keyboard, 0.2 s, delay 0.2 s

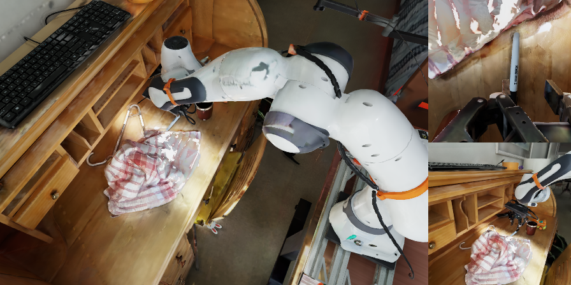R -157 870 666, -14 99 5, -85 -15 50, 46. Camera 1113, 0 86 52, 100 0 0

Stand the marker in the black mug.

> x1
